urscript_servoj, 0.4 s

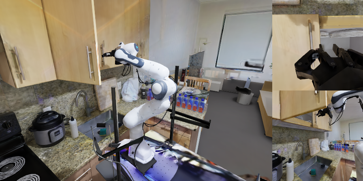R joints 13 -54 -17 -131 14 153 -24, 454 -59 738, 95 21 -24, -21 98 5, 40. Camera -667 680 883, 66 -67 -34, -71 -70 0
servoj([0.2341, -0.9432, -0.2968, -2.2917, 0.2521, 2.6649, -0.4205])
rq_move(140)

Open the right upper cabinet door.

servoj([0.2189, -0.8188, -0.3330, -2.1733, 0.2186, 2.6413, -0.4333])
rq_move(141)
